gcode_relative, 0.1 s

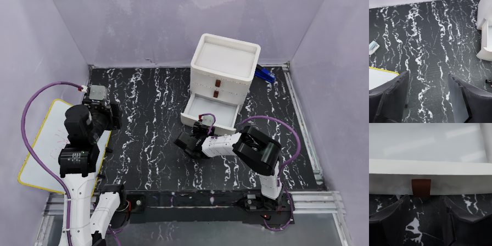R 317 -63 38, 87 -35 -34, -35 -93 5, 40. L 251 286 323, 94 -14 -31, -14 -99 0, 54. Camera -178 32 975, 50 0 -87, -1 -100 -1

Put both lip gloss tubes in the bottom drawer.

T1 G91 G1 X-0.2 Y-0.3 Z-0.6 A0.0 B0.0 C0.0 S40.3
T2 G91 G1 X0.0 Y0.0 Z0.0 A0.0 B0.0 C0.0 S54.3
